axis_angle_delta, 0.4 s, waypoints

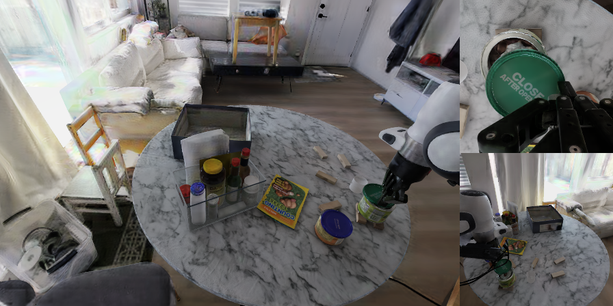R 397 -151 133, -1 -1 -100, -48 88 -1, 2. Camera 370 452 604, 59 -51 -63, -62 -78 6

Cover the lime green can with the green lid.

position: -0.9 -2.4 -1.3; rotation: 0.59 -0.30 0.75 1.5; gripper: 0.0
